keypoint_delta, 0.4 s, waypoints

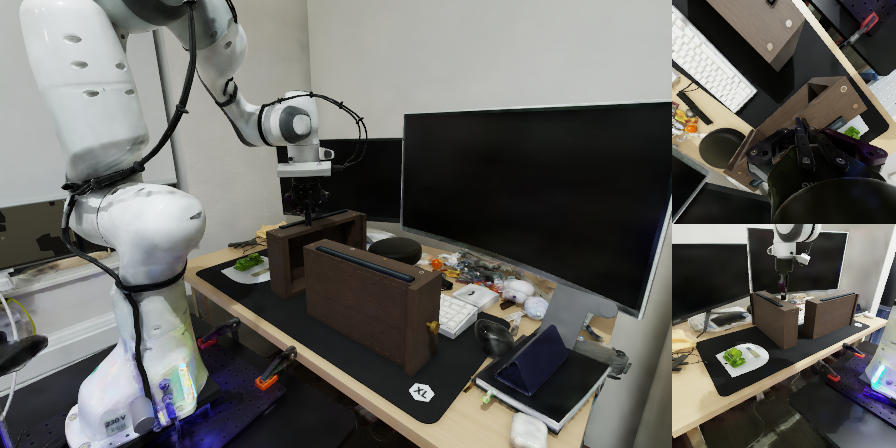R -87 275 931, 0 100 0, -100 0 3, 6. Camera 488, -1 29 96, 100 3 0

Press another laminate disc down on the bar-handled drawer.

R501497503493500501505500500
